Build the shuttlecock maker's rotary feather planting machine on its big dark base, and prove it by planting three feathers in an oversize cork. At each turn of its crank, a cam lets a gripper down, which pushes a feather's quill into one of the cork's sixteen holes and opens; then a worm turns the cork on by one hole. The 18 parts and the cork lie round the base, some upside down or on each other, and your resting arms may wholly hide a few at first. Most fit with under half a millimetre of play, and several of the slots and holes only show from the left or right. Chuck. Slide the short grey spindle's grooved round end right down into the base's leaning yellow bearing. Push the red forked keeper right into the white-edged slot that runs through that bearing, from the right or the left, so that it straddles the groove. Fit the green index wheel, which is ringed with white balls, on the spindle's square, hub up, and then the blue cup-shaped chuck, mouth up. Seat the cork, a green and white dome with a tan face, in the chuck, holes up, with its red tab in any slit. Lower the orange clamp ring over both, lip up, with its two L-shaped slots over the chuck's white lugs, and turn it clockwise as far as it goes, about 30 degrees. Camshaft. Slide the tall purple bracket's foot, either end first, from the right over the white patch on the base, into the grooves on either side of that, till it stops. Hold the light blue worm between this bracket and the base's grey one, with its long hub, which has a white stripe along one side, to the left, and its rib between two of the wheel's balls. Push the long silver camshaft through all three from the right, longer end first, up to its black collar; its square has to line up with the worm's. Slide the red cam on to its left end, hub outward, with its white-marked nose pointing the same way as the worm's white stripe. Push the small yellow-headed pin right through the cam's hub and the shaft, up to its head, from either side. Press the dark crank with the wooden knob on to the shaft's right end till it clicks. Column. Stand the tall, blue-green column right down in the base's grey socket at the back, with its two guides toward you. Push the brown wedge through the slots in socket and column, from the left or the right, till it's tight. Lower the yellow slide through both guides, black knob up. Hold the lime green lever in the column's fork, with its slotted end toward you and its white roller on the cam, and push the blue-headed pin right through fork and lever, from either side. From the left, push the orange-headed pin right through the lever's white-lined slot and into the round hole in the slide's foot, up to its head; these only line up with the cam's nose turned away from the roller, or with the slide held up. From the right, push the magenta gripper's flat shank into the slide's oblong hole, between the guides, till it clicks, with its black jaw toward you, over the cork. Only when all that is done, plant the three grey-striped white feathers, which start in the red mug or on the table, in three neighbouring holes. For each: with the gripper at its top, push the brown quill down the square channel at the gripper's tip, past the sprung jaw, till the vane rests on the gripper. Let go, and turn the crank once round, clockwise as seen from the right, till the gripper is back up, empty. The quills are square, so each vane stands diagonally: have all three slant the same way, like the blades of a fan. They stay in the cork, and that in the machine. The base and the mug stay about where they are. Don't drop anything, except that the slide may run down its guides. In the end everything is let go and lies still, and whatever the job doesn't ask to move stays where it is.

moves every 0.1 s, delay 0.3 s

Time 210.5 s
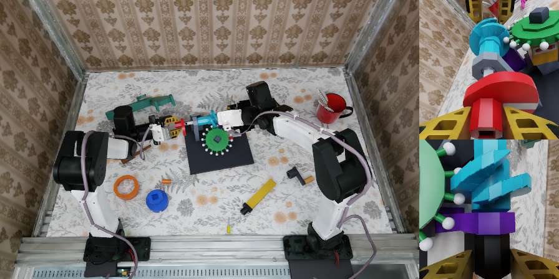C560 R510713395444570545485438577027 L469710387592517535517563424022

L511498500
L512499500
L510499500501503498500
L510498500502503498500
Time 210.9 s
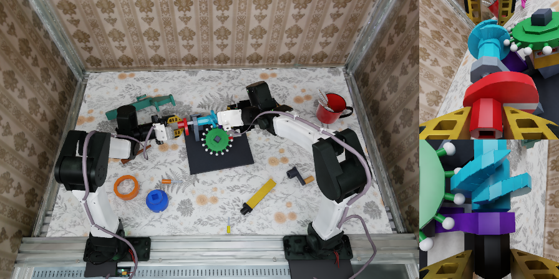C560 R510713395444570545485438577027 L472710387592518535517563424022

L511498500502503498500
L514498501503503498500
L516498501503503499500
L515497500504504498500
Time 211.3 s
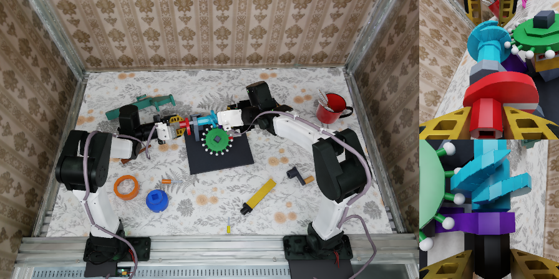C560 R510713395444570545485438577027 L473710388591519536517561423022

L514497498504506498500
L515496497505506497500
L516495496505507497500
L517494495505508497500
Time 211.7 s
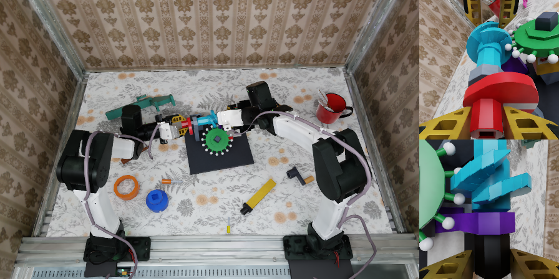C560 R510713395444570545485438577027 L475710388591520536518561423022

L500500500500500500500
hold
hold
hold
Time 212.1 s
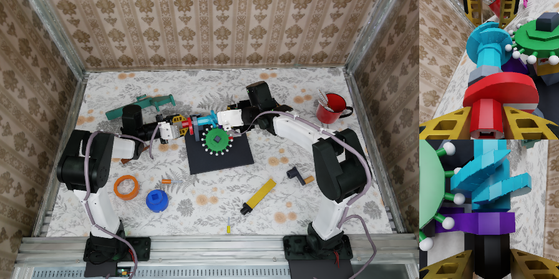C560 R510713395444570545485438577027 L475710388591520537518561423022

L504499499500502500500
L507499498501503500500
L510498498501504500500
L511498498502504500500
L512497497502505500500
L513497496503505500500
L514496495503506499500
L514495494504506499500
